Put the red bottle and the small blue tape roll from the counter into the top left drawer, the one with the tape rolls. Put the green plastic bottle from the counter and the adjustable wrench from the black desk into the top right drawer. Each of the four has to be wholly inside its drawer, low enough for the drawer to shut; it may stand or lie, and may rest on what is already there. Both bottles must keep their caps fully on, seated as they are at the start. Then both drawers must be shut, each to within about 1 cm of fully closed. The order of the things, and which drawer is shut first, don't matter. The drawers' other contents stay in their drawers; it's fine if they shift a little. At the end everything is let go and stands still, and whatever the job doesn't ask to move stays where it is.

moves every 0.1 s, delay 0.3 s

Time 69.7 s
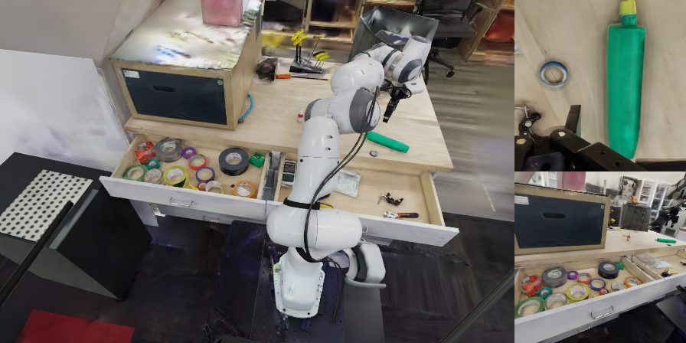C551 R642708497501600499554500584084e558632411

hold
hold
hold
hold
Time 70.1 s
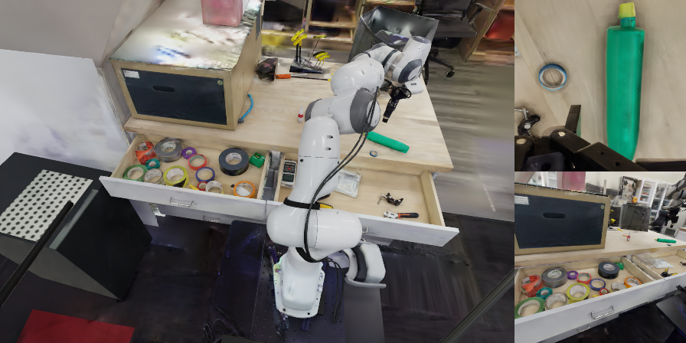C551 R641708497500600500554500584084e558633411

hold
R503506498
R506512496
R515531492501499499500
R523549489502498498500
R528566488502497497500
R529575487502497497500
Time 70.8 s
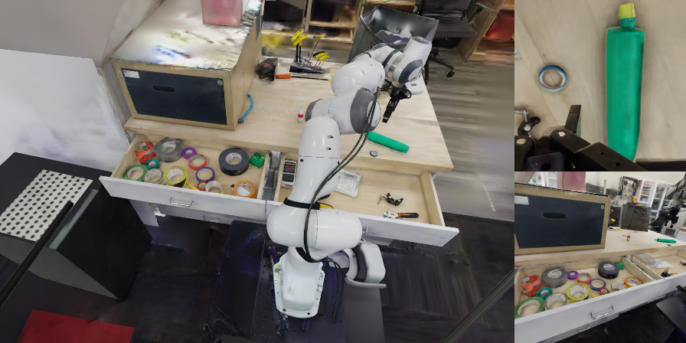C551 R642710497499600500555501584084e559634412

R521571491502498497500
R514562495502498497500
R507543499501498497500
R503528501501498497500
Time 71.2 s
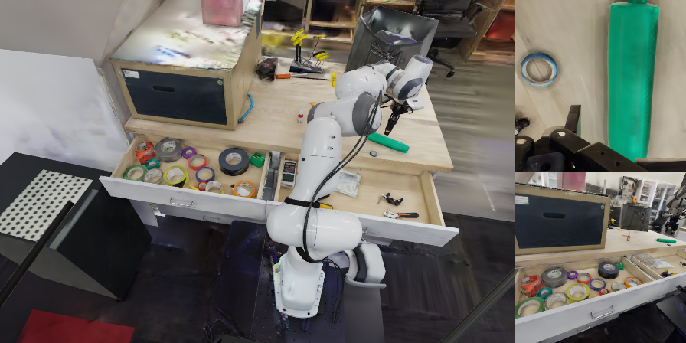C551 R649729493499600501554500584084e561638414

R502513502502498497500
R503505502502498498500
R503501501502498498500
R503500500502498498500
